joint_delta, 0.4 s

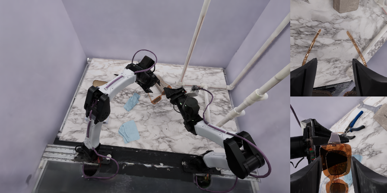R joints 31 75 29 44 10 56, 352 -90 218, 93 36 -3, 18 -53 -83, 46. L joints -32 118 109 -49 6 -74, 404 -13 166, 38 -36 -85, 53 -67 52, 57. Camera -158 10 923, 54 3 -84, 9 -100 2

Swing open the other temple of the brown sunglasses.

R499502500496499499454 L516502522481507511501
